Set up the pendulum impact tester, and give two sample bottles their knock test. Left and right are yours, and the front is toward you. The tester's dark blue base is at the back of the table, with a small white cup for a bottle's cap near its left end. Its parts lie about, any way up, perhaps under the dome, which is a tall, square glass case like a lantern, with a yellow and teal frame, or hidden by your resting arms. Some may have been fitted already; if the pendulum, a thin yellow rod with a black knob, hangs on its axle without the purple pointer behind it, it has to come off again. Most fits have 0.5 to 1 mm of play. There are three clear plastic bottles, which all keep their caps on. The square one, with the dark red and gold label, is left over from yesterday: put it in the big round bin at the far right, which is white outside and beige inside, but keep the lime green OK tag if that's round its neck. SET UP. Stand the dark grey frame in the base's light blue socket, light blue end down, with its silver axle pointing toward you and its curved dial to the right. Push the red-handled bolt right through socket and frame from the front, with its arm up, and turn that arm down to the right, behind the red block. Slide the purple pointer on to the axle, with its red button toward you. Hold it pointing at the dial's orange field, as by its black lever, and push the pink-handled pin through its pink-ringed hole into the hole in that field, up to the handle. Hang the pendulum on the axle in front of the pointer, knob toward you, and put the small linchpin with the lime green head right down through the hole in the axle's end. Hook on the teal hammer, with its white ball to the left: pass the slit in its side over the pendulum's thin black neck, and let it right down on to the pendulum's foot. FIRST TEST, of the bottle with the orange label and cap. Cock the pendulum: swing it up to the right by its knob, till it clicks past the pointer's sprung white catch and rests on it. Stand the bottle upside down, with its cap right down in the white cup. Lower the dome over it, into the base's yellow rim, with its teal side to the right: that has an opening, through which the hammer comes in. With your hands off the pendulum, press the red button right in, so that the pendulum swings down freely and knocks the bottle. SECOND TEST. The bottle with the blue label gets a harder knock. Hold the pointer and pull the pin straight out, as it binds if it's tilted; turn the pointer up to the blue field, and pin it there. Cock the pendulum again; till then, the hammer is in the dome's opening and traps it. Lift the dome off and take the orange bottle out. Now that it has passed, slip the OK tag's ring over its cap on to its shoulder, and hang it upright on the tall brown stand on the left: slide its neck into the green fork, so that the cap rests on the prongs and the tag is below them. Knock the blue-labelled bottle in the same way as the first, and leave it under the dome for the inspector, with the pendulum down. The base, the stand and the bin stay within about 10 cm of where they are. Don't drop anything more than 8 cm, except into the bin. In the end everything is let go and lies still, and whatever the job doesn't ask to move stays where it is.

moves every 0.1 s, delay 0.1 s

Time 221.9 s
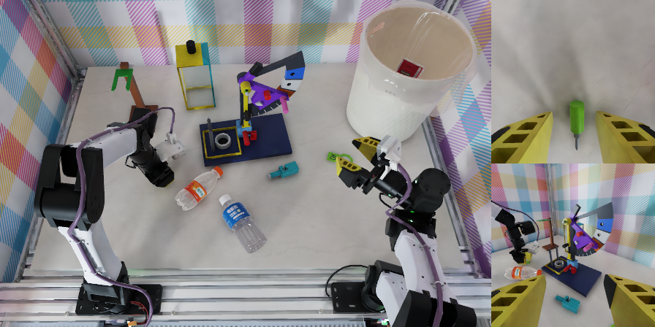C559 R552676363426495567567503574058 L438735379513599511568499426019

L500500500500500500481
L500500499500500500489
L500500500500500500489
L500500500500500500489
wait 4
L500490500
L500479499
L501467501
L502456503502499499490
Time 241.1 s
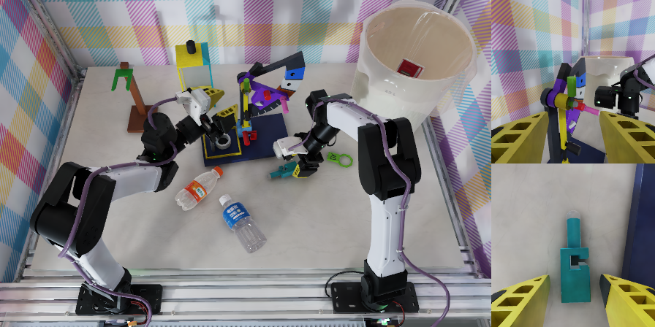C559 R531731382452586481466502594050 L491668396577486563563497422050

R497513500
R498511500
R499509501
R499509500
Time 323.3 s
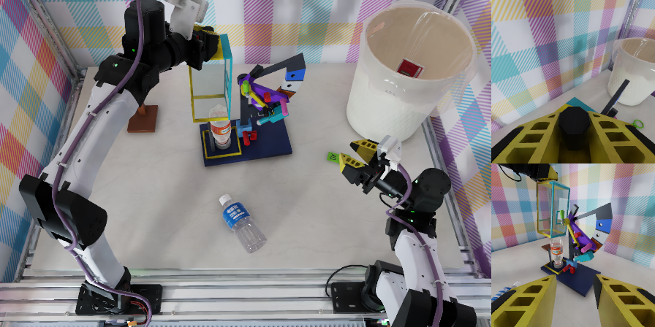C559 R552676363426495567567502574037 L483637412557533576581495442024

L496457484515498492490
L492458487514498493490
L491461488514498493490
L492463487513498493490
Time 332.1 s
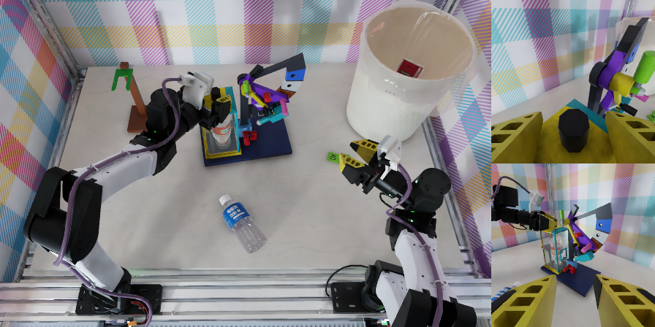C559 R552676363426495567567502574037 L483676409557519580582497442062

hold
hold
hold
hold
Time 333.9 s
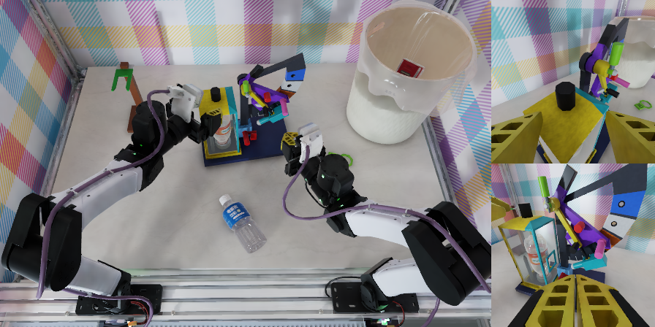C559 R518688384456504590590503543000 L478675398559520578580496441062

R489484533508526504500 L491497497
R498486523507521504500 L492496497
R502487521506516503500 L496495498
R503489520505513503500 L498496499
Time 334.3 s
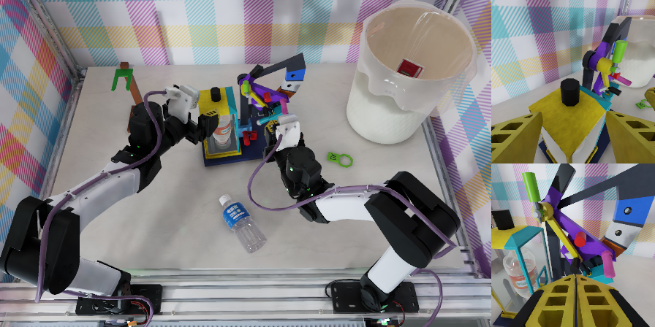C559 R513687392473500596596502527000 L476674397558520579581496442062

R498491521504511502500
R497494518503509501500
R499495515503506501500
R500496513502505500500
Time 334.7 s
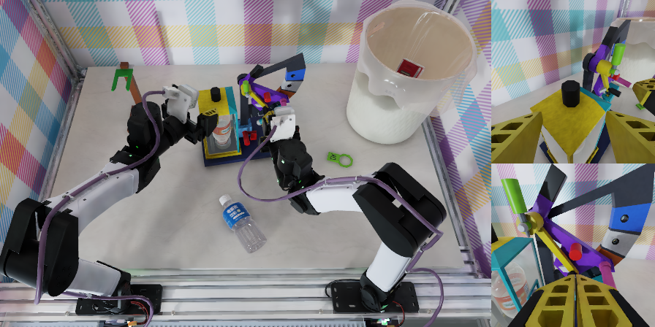C559 R511685398479498598598503521000 L476674397558519579581497442062

R501498512502504500500
R502498513502504500500
R502500513501503500500
R502500514501503499500
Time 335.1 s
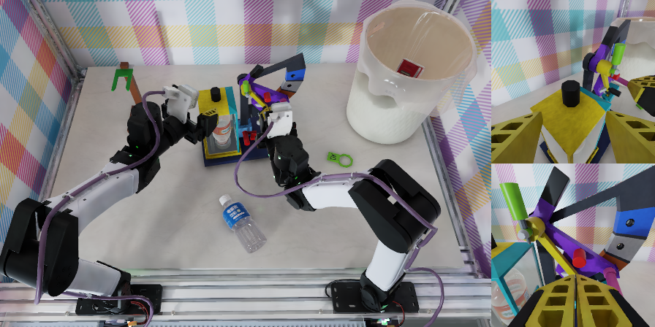C559 R510685400479497598598504521000 L476674397558519579581497442062

R503500512501503499500
R502501509
R501503506
R501503505
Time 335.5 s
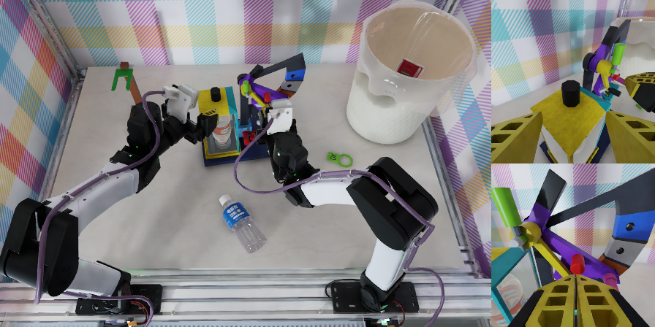C559 R510684402480496598598504520000 L476674397558519579581497442062

R501503505
R501503505
R502503505
R502502503
R503500502
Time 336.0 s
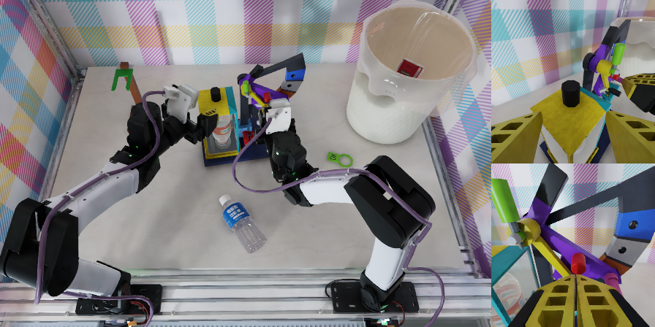C559 R510685403481497598598503519000 L476674397558519579581497442062

R502498501
R502498500
R501498500
hold
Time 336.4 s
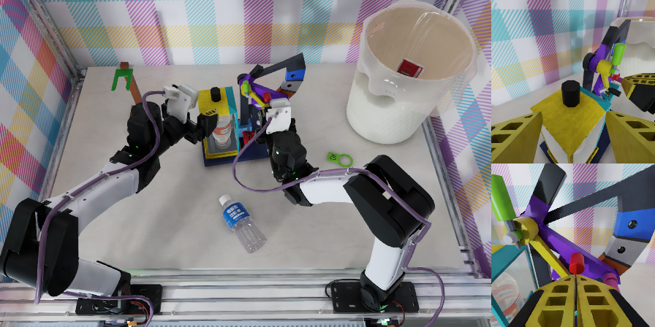C559 R510685403481497598598502519000 L476674397558519579581497442062

hold
hold
hold
R499498505
R499498509
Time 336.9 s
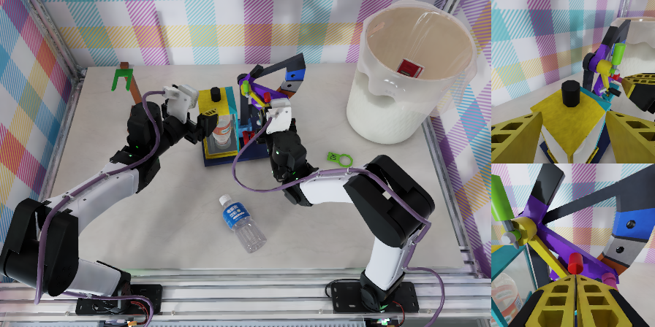C559 R510685403482497598598502518000 L476674397558519579581497442062

R498499512
R498502511
R496503509
R496503509
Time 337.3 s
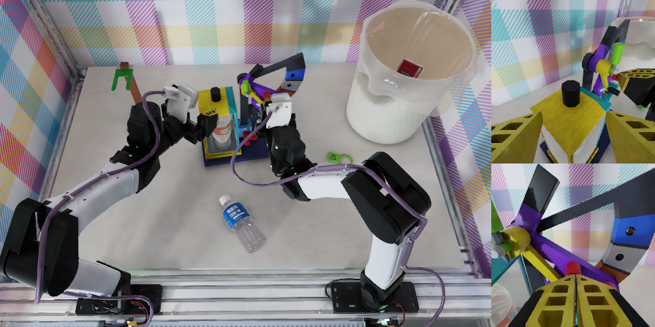C559 R510683407484495599599503516000 L476674397558519579581497442062

R496504509
R496504510498497500500
R496505507498497500500
R497505505498497499500
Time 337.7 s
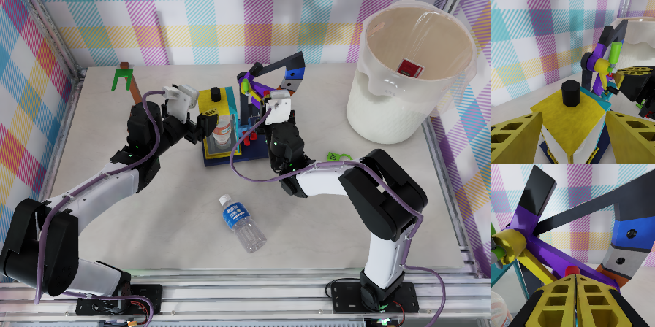C559 R510683409485495599599504516000 L476674397558519579581497442062

R497505503498497499500
R497505502498497499500
R497505502498497499500
R497505502498497499500
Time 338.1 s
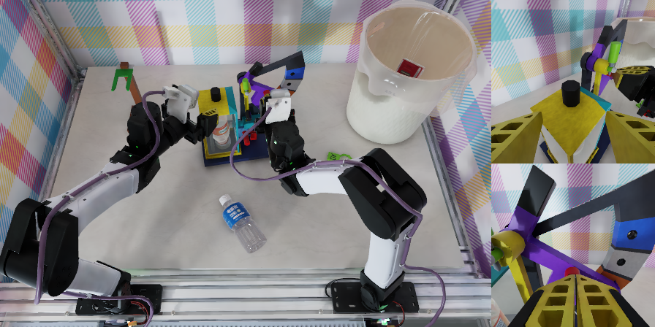C559 R510683409484495599599504516000 L476674397558519579581497442062

R497505502498498499500
R497505502498498499500
R497505502498498499500
R497505502
R497505501
R497505501
R497505501
R497505502
R499506490 L504499493499496502477
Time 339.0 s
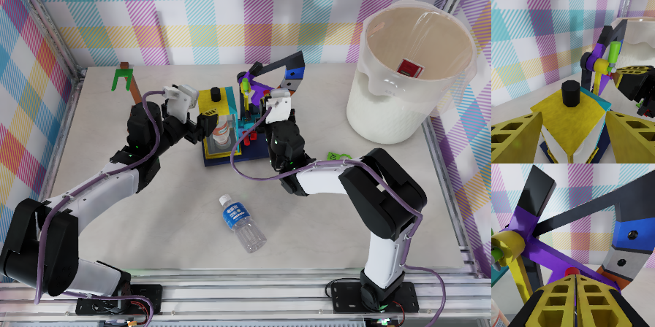C559 R510683410484495599599504516000 L476674397558519579581497442062

R501506478498498499500 L508497487498493504477
R504507464498498499500 L508494479498488507488
R507505452 L509493473498485509500
R506495457 L502496480498484509500
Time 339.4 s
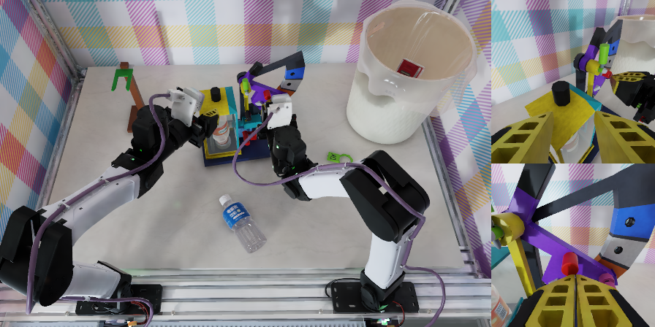C559 R511688403481500598598501519000 L480671391554522582584500445040

R512487457502501506500 L495498486498482511500
R521486457502502509500 L492498489499480512500
R525488456501503510500 L494492489500481512500
R529488457501502516500 L495479490503480512500
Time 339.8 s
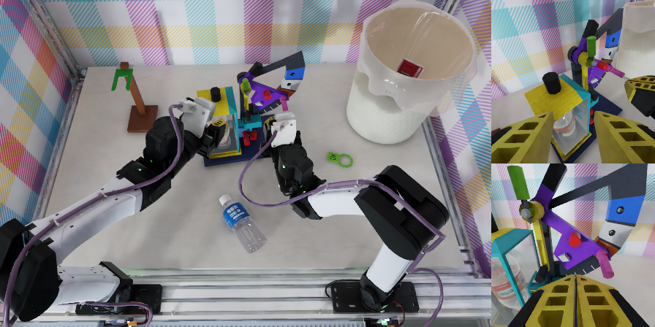C559 R514687391479501598598503521000 L481673385540530587589508456040

R531491458500502520500 L495469493505479513500
R528496466499502518500 L494470495505481511500
R523495474498501522500 L497470500505480513500
R519496480497500525500 L501473504505478516500
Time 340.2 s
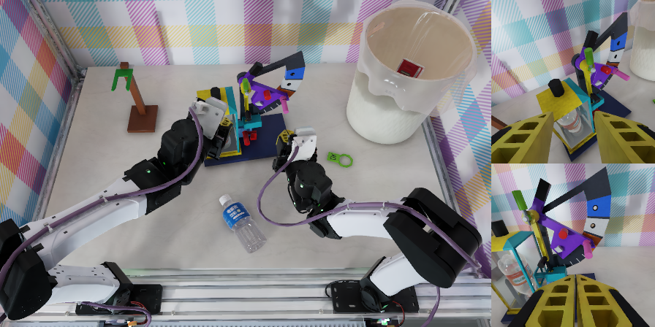C559 R521685382479499598596518521000 L482664383525528593593518469040

R518499483496499526500 L513474512505478518500
R515500486495498526500 L520479517504478519500
R511501490496498521500 L514488516503481517500
R509502491495497519500 L516494517503483516500
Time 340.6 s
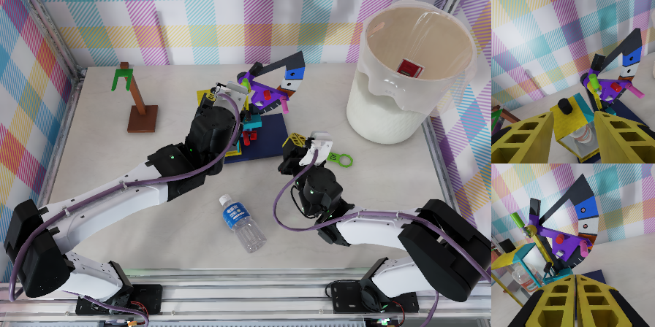C559 R525683380479497598589540520000 L490655388507524597594532486040

R507504492495497518500 L519497519502484515500
R507504492495497519500 L527497523503484514500
R507504492495496519500 L532504523502485514500
R507504492494496520500 L532510521502485514500
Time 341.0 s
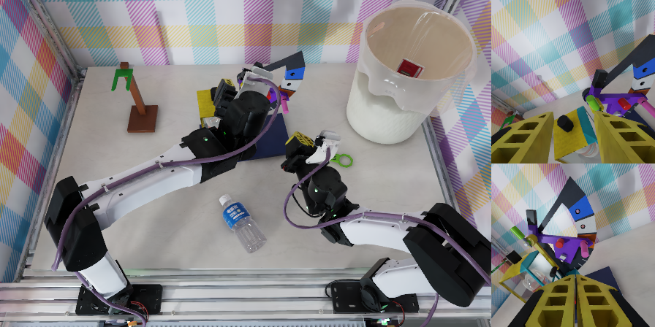C559 R526683380478498598581555520000 L498653396492520598591541499040

R507503492495496519500 L529512518502487513500
R507503492494496521500 L526515514501487513500
R507504491493496523500 L524516511501488512500
R508504491492495526500 L517513505501490510500
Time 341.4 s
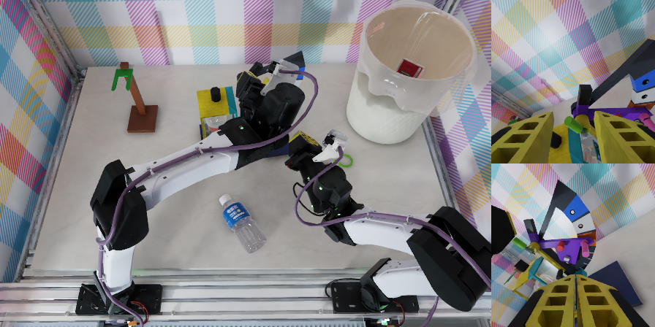C559 R528682381477498597569571518000 L507656403481517597587549509040

R507503491492495527500 L510512499500493508500
R507505492492495527500 L504509496499495507500
R506505492491495527500 L504506496500496505500
R504506494491495527500 L505506496500497505500
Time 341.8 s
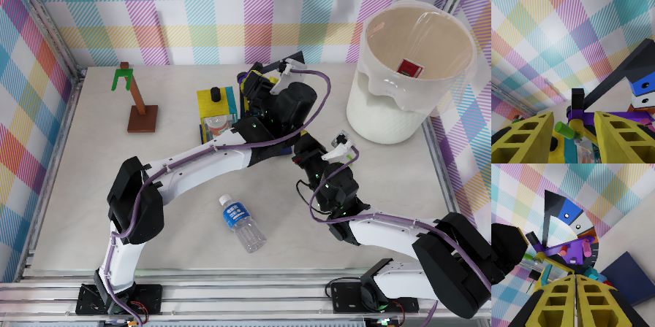C559 R530681381474499597548587514000 L508657404477516596585552511040

R502504497491495528500 L505507496499497505500
R498506504491494528500 L505507497499498504500
R495508510491494528500 L504507498499498503500
R490509518492495525500 L501506499
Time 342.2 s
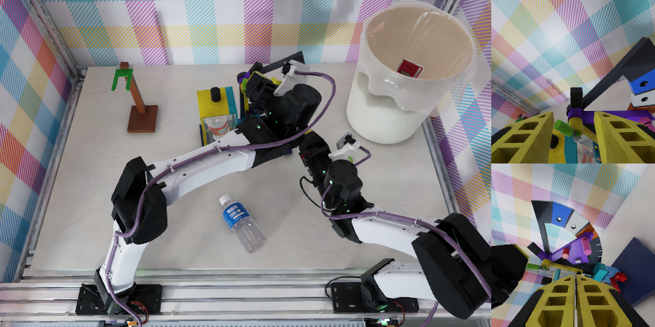C559 R531685384472504596526597504000 L509658403475515596583555513040

R487499520497496523500 L500502500
R487490519501496521500
R489487515503497518500
R493485508505498514500
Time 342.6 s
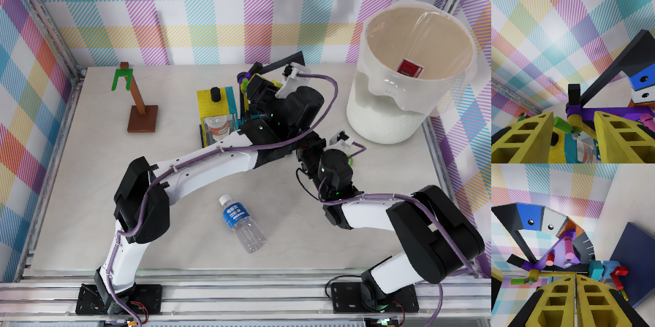C559 R528690392470508595510599495000 L509658403474515595582556514040

R494485505505498511500
R495487504505499509500
R495488505505499508500
R495489505505499507500
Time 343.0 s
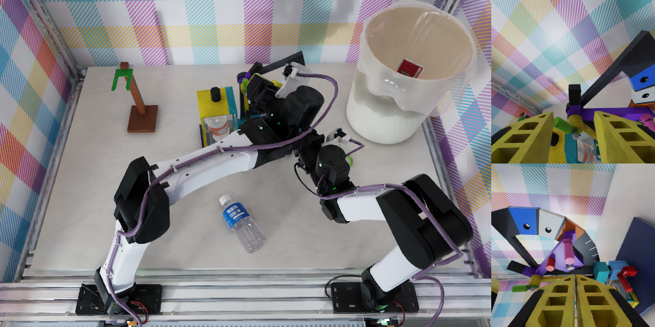C559 R527691394468507595504600494000 L509658403474515595582556514040

R496490504505499507500
R496489504505500507500
R496489504505500507500
R497488502505500506500
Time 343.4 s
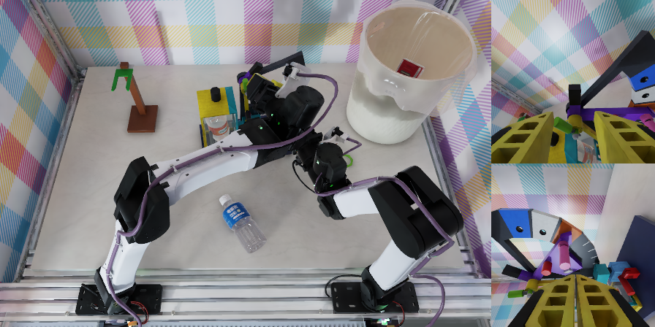C559 R526692397468506595501600494000 L509658403474515595582556514040

R498486500505500505500
R499486498505500504500
R499486497505499504500
R499487497505499504500
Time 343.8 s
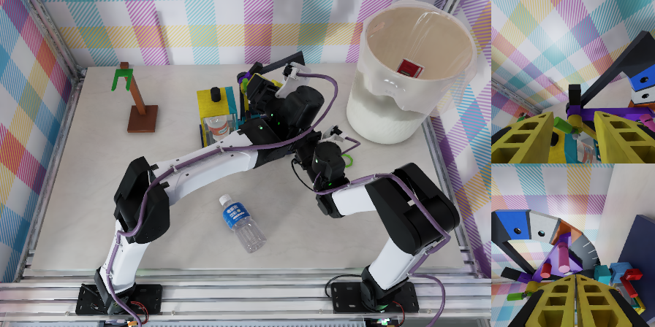C559 R526692398468506595500600494000 L509658403474515595582556514040

R499487497505500504500
R499489497504500503500
R499493497503500502500
R500496497
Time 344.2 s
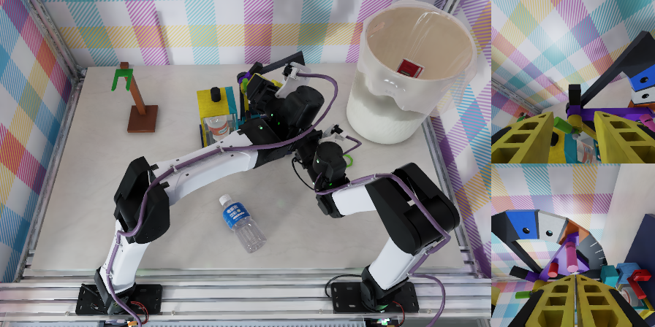C559 R526689398468501595497600498000 L509658403474515595582556514040

R501498498
R501501498
R501502498
R501502498
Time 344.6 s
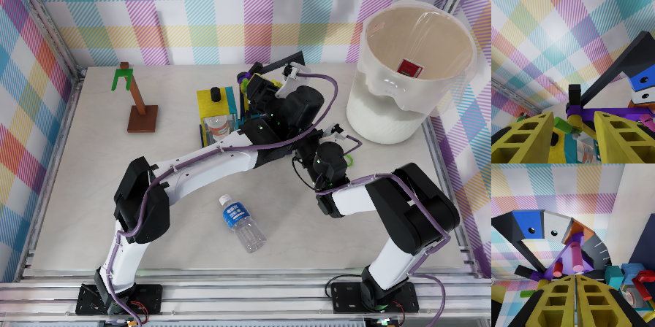C559 R526688398468500595497600499000 L509658403474515595582556514040

R501503498
R501502498
hold
hold
hold
